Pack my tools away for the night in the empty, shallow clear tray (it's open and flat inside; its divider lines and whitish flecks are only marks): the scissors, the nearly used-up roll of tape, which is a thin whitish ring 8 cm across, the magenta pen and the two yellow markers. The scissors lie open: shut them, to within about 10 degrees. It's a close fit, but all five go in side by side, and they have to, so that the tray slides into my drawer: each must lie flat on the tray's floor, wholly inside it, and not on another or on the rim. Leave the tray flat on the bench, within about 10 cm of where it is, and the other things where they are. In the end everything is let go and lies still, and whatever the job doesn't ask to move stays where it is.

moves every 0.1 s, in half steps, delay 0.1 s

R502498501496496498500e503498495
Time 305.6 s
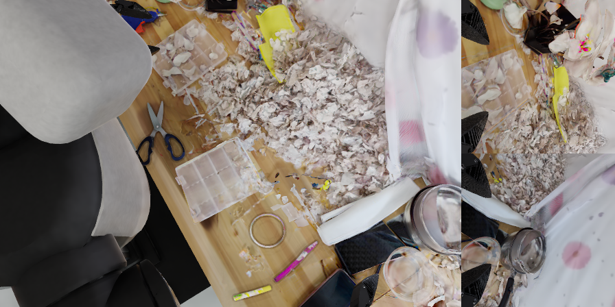C575 R577679237547558566581500442092e474673212 L455715387579558520526499403093e352646312

R506496505484486492500e510494476
R509496513467472486500e518484453
R510500520452460481500e526474433
R505506527441448480500e534462417
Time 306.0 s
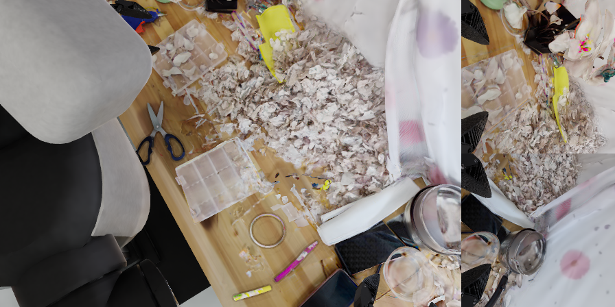C575 R579677239542567561589481459092e477670205 L455715387579558520526499403093e352646312

R495520533433436478500e540450408
R482536531427428480500e543438407
R466556524425424485500e546428411
R454570511425420490500e548420419
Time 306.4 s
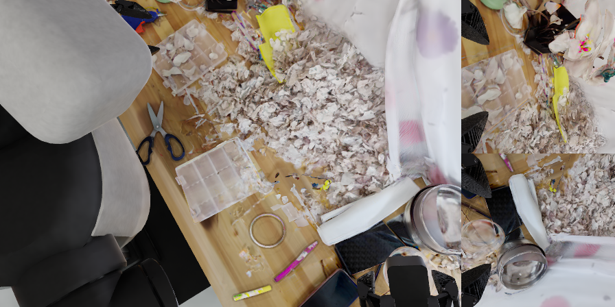C575 R577683245529587539590461521092e486659188 L455715387579558520526499403093e352646312

R442580496429420494500e546416429
R435582477435426501500e542416441
R434578461442434505500e541422453
R443566452450444507500e535432466
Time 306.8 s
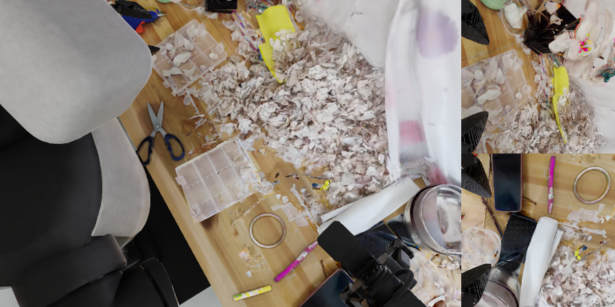C575 R565698242518598507561483577092e495643176 L455715387579558520526499403093e352646312

R455550456463458507500e526448479
R472530471478476505500e515468487
R486514487492492503500e506488496
R495506496
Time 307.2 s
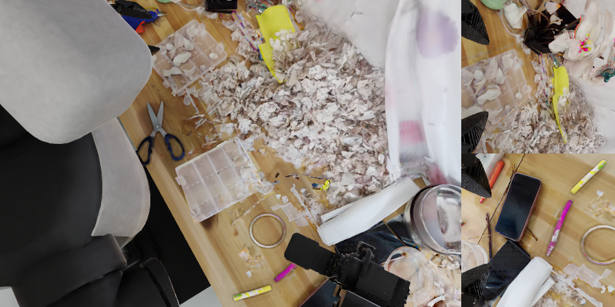C575 R559704236515599493545499589092e498635172 L455715387579558520526499403093e352646312

hold
hold
hold
R501502503500498500500e504500502
R499510511501494503500e508504506
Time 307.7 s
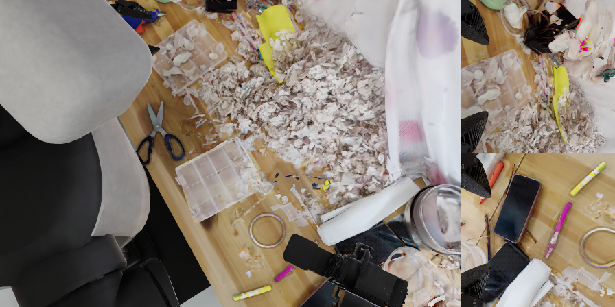C575 R559705236515599493544499590092e499635172 L455715387579558520526499403093e352646312

R496522522500486504500e512508512
R493532532502480505500e518514518
R489542541503474508500e520516523
R483548548505468509500e526518528
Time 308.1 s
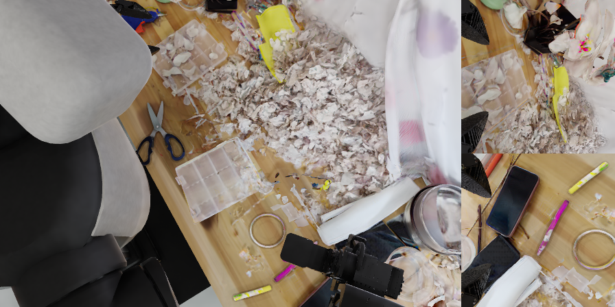C575 R557711242512599496531500595092e502637175 L455715387579558520526499403093e352646312

R478550554504464511500e531518533
R473552556503460512500e537516538
R471552555503456512500e542514543
R467550549502456514500e543510543
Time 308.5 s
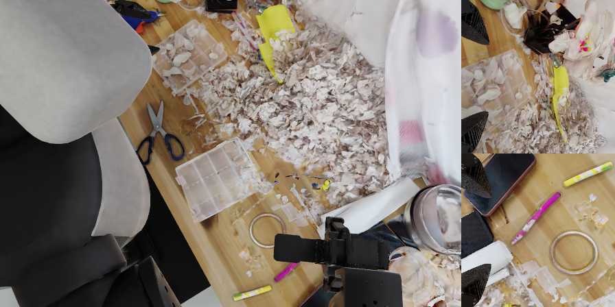C575 R552721252503600501502499600092e509640182 L455715387579558520526499403093e352646312

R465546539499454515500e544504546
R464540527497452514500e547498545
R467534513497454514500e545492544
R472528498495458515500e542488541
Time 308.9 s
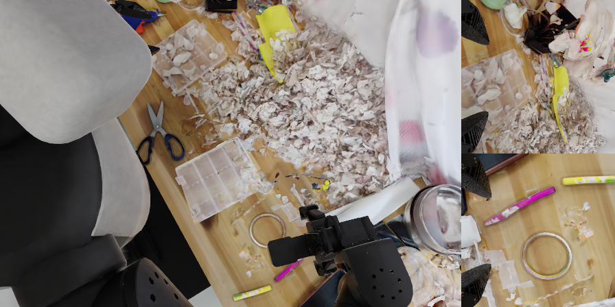C575 R543730258492600500469497595092e517640191 L455715387579558520526499403093e352646312

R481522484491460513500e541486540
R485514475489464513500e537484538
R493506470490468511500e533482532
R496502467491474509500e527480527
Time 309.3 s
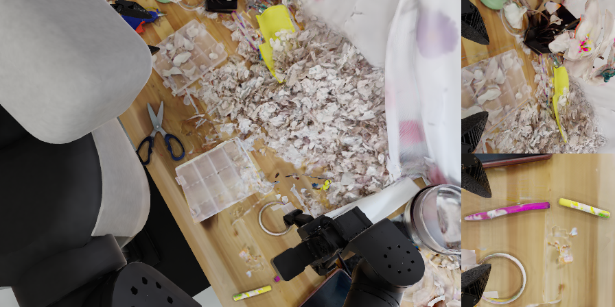C575 R539733252482598490443499582092e525637198 L455715387579558520526499403093e352646312

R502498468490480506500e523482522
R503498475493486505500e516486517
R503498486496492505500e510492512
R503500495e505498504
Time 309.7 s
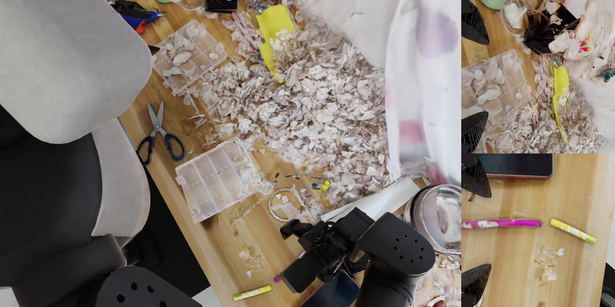C575 R539732248480597484436500577092e528635201 L455715387579558520526499403093e352646312

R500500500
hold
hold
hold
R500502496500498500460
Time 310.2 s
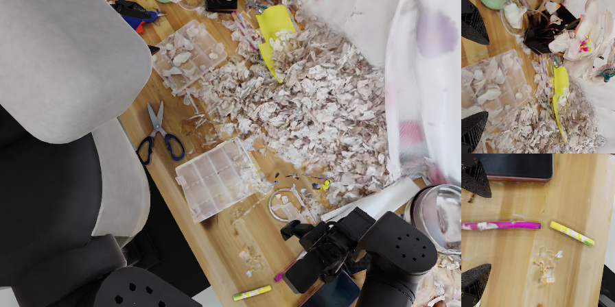C575 R539732247480597483436500577090e528635201 L455715387579558520526499403093e352646312

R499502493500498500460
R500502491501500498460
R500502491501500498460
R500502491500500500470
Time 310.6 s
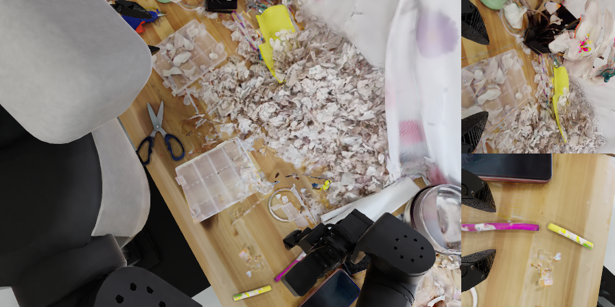C575 R539733246481597484435500576046e528634201 L455715387579558520526499403093e352646312

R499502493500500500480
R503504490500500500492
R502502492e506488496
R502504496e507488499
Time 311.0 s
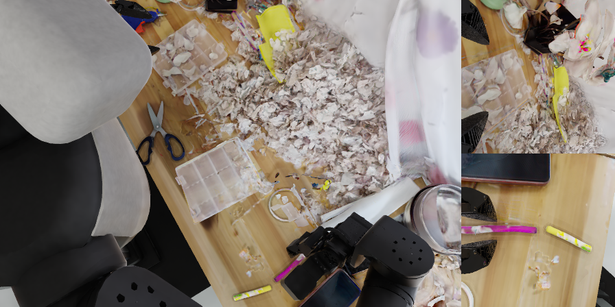C575 R539733245480597484435499576026e528634200 L455715387579558520526499403093e352646312

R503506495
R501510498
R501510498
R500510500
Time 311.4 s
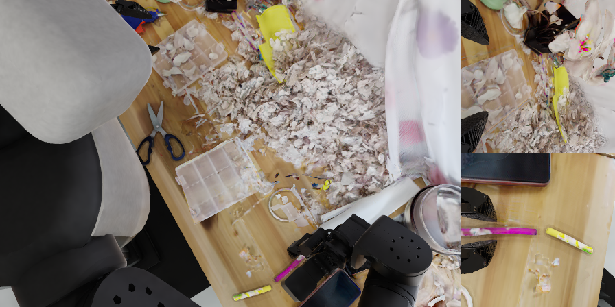C575 R539735245480597484435500576026e528633200 L455715387579558520526499403093e352646312

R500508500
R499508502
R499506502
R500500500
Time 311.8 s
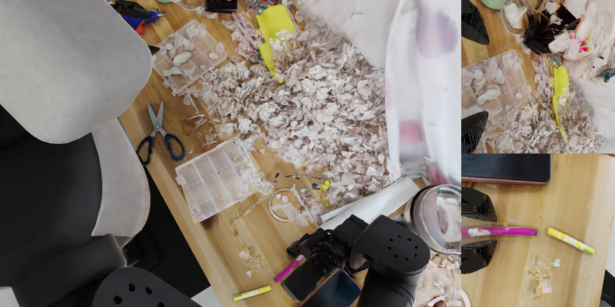C575 R539736244480597484435500576026e528634201 L455715387579558520526499403093e352646312

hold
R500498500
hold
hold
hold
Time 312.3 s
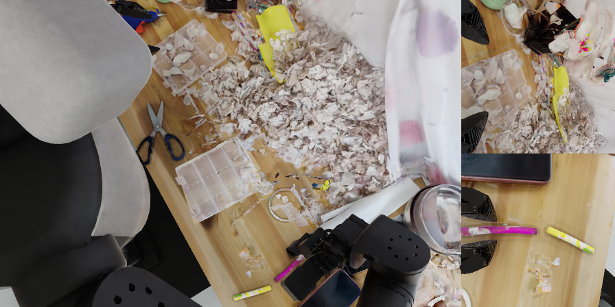C575 R539735244480597484435500576026e528634201 L455715387579558520526499403093e352646312

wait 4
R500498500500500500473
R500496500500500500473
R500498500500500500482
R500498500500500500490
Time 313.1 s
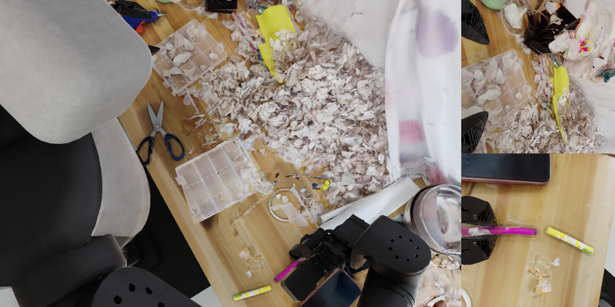C575 R539735244480597484435500576011e529633200 L455715387579558520526499403093e352646312

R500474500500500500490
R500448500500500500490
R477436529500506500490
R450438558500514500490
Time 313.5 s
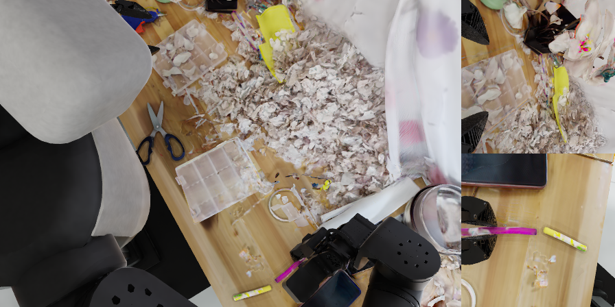C575 R536725248480597484439500579011e529630197 L455715387579558520526499403093e352646312

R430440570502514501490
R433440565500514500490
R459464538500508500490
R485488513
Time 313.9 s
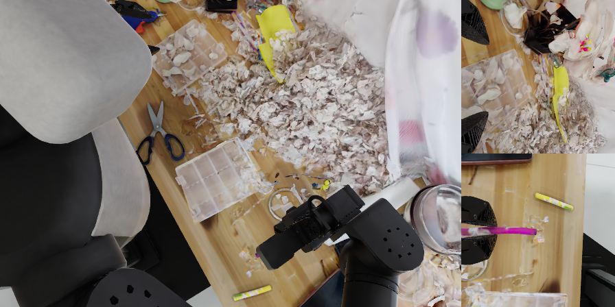C575 R526716259478597486446500584011e528628196 L455715387579558520526499403093e352646312

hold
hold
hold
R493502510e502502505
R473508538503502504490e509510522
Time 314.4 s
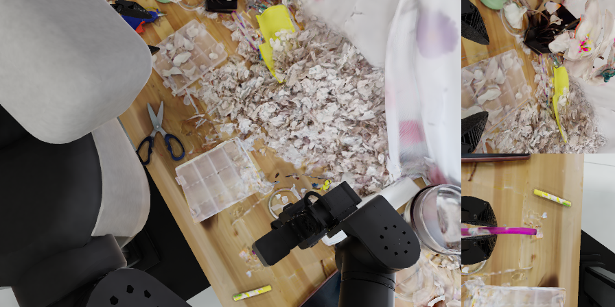C575 R526716259479597486446501584011e529629197 L455715387579558520526499403093e352646312

R446514578506502510490e517518546
R420516608507502512490e524522570
R405516621505500512490e528520589
R395516620505498509490e529514601
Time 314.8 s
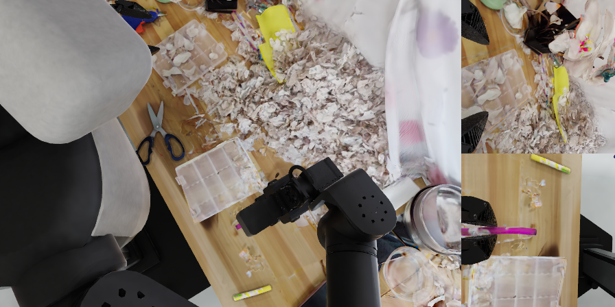C575 R513719279472595491450494586011e532631209 L455715387579558520526499403093e352646312

R395518611500498504490e524506610
R400520591e521496613
R412524571495496496490e515488610
R433526545494496490490e510482598
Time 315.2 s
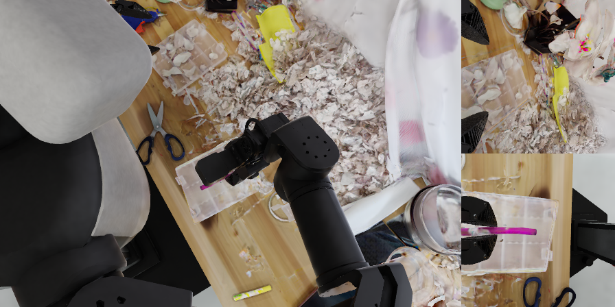C575 R493724298471595490451494587011e536631229 L455715387579558520526499403093e352646312

R452524530495494488490e504480582
R472520517496496489490e501482563
R484512510499498493490e499488538
R493506501e499494515
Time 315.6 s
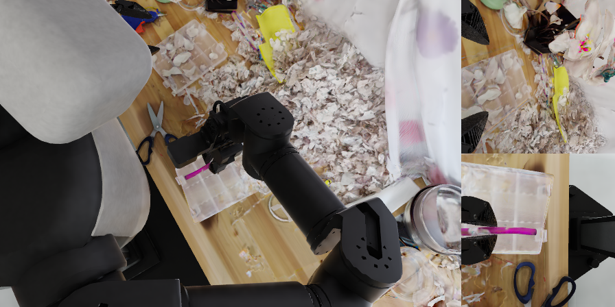C575 R486728303478597487449500586011e537629242 L455715387579558520526499403093e352646312

hold
hold
R498498504
R498498504
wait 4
R497514501e496508505
R496540500e490520511
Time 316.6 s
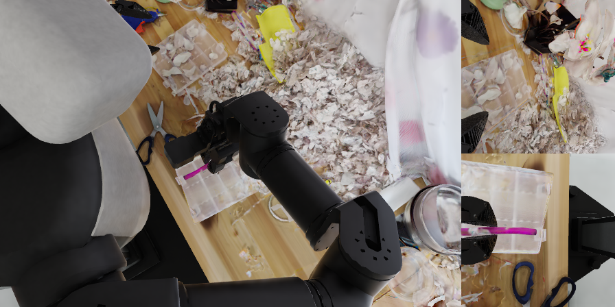C575 R486730304478597488449499586011e537629244 L455715387579558520526499403093e352646312

R494550495e488524510
R495530491e493516505
R498508495
hold
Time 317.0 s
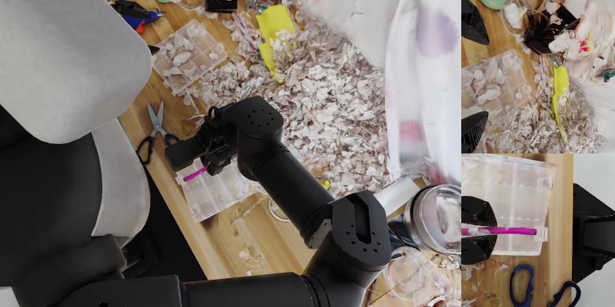C575 R485734303478597487449500586011e536631245 L455715387579558520526499403093e352646312

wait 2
R501502498500498500514
R500500500500498500512
R502476501498500499510
R500448500
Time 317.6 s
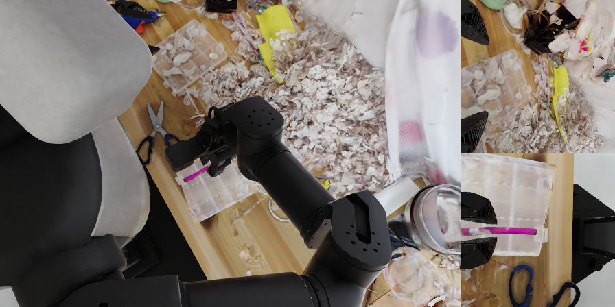C575 R485732302478596486448501586021e537629241 L455715387579558520526499403093e352646312

R518434469502504501500
R537434433501508503500
R547438414499510502500
R542436418499510502500
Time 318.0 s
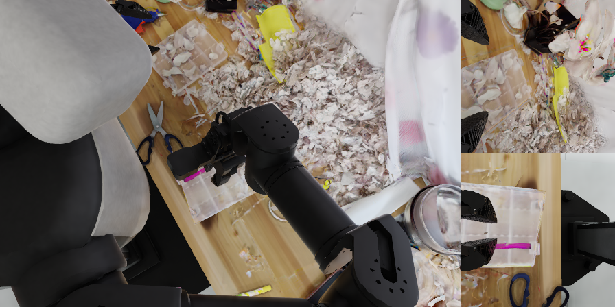C575 R491719289476596487453500588022e539621227 L455715387579558520526499403093e352646312

R541436416499510502500
R541436416499510502500
R542436414499510502500
R541438416499510502500
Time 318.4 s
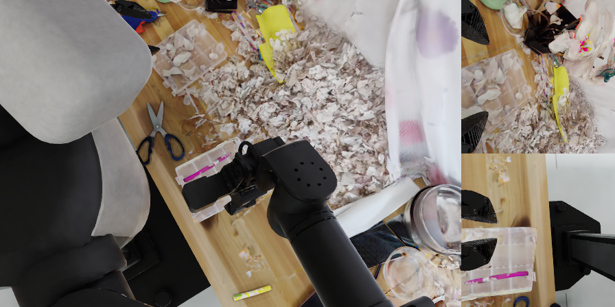C575 R499706272473596488459500591022e538613207 L455715387579558520526499403093e352646312

R526464451
R511488487
hold
hold
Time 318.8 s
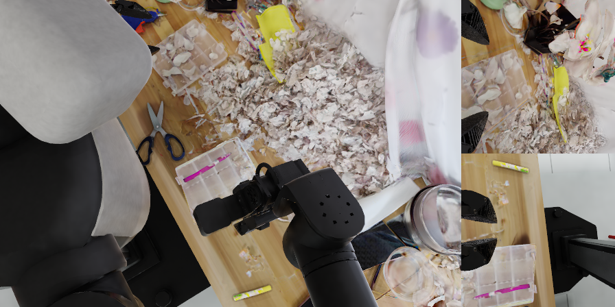C575 R501703268473596489461500592022e535610197 L455715387579558520526499403093e352646312

hold
R508508497502500501500e496502494
R528530489506504501500e489508481
R555560469506512501500e478516463
R571582437504516502500e468520451
R574594398499516502500e460518445
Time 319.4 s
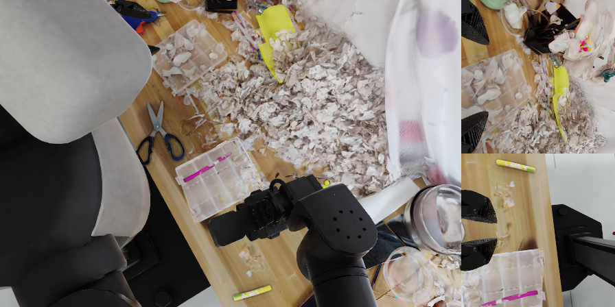C575 R510713262471596494465495593022e531612192 L455715387579558520526499403093e352646312

R563594362494516504500e458512444
R542582345491514505500e458506448
R524560356488512505500e465502458
R508532402491508505500e478500476
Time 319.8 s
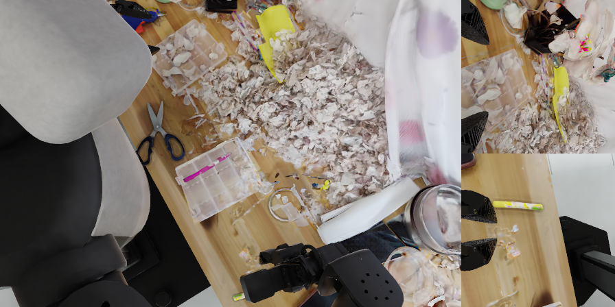C575 R520730232468594492473499596022e524614183 L455715387579558520526499403093e352646312

R504512460e492500489
R500502491
hold
hold
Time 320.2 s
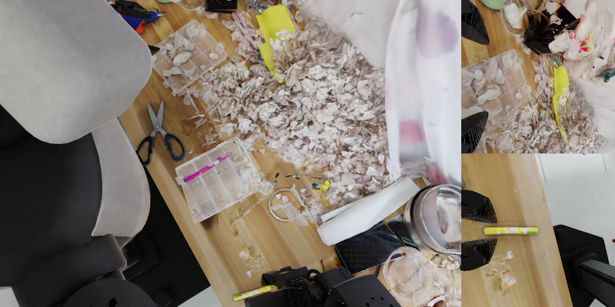C575 R520731229467594491474500597022e523614181 L455715387579558520526499403093e352646312

hold
L499498502e498498504
L499496506502500501500e489490514
L497490514504500502500e477480533
L499486515505500503500e466470550
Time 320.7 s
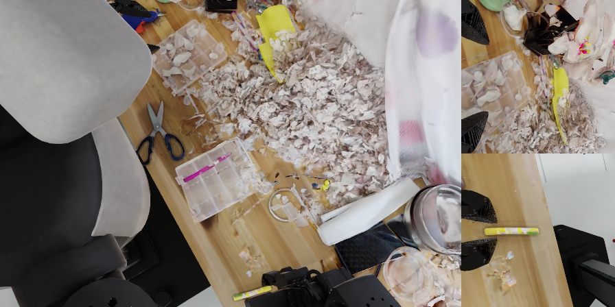C575 R520731229467594491474500597022e523614181 L455714389578558522527500404093e349643318

L500484518507500504500e461458566
L503484512505502504500e461450579
L505488507504502506500e465442594
L505492503503500508500e471434604
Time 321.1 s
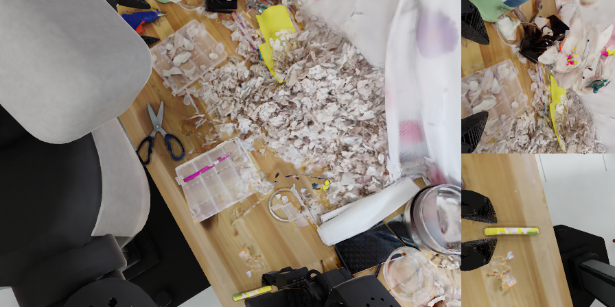C575 R520731229467594491474500597022e523614181 L455711393576559525529504404093e343635331

L505502489497500510500e482430614
L504512478495500515500e497430621
L500522469493500519500e513432624
L494530457492500521500e529436623
